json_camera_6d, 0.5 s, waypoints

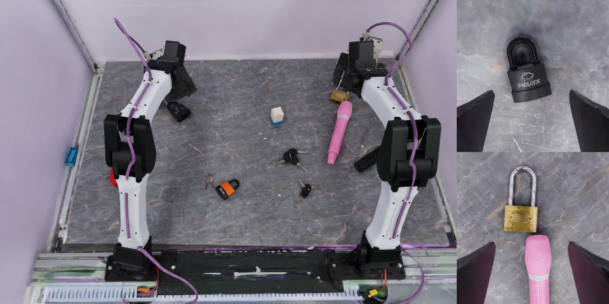R 391 -214 1071, 31 -28 91, 92 32 -22, 79. L -174 -176 1115, -18 -1 98, 86 -48 16, 80. Camera 979, -3 -47 -88
{"right": {"position": [0.391, -0.214, 1.071], "rotation": [0.231, -0.904, -0.360, 0.921, 0.322, -0.217], "gripper": 0.079}, "left": {"position": [-0.174, -0.176, 1.115], "rotation": [-0.470, -0.878, -0.093, 0.864, -0.479, 0.155], "gripper": 0.080}}

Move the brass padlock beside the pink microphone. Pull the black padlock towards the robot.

{"right": {"position": [0.390, -0.229, 1.145], "rotation": [0.325, -0.939, -0.113, 0.911, 0.343, -0.228], "gripper": 0.078}, "left": {"position": [-0.182, -0.173, 1.137], "rotation": [-0.530, -0.848, -0.020, 0.816, -0.516, 0.260], "gripper": 0.078}}
